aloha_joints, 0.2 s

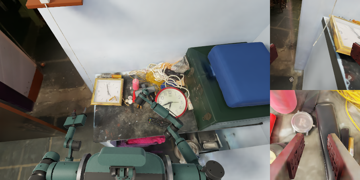R joints 159 -109 35 51 17 -89 -144, 589 -110 84, 48 -3 -88, 25 -95 18, 25. L joints -59 -97 107 -141 22 35 -25, 412 407 81, 95 -2 -32, 8 -95 30, 86. Camera 47 -48 1179, 45 2 -89, 2 -100 -1
[-1.022, -1.695, 1.861, -2.457, 0.389, 0.604, -0.429, 1.00, 2.779, -1.906, 0.615, 0.899, 0.297, -1.549, -2.509, 0.30]

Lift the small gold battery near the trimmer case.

[-1.022, -1.695, 1.861, -2.457, 0.389, 0.604, -0.429, 1.00, 2.792, -1.797, 0.695, 0.812, 0.322, -1.511, -2.626, 0.30]
